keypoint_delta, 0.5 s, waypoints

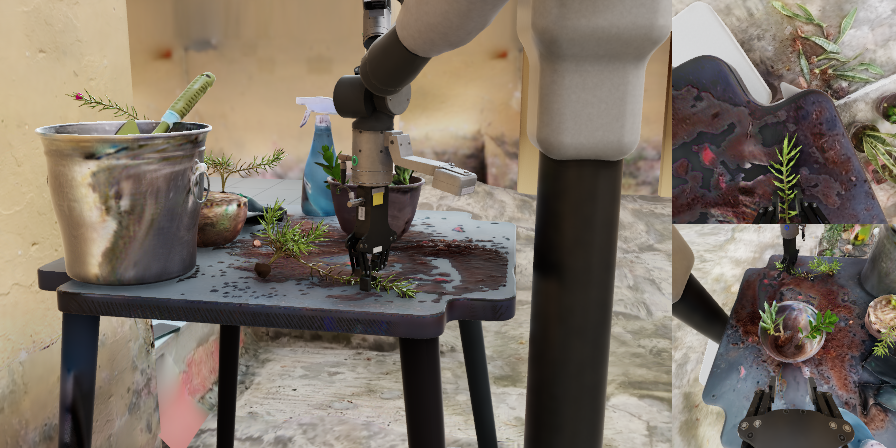R 79 76 1585, -2 75 -67, -99 7 10, 39. L 49 310 1122, -1 100 0, -62 -1 -79, 20. Camera 323, 0 20 98, 100 0 0

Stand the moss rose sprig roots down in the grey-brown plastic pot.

R500501500505499499496499500 L500501501506499506495499491
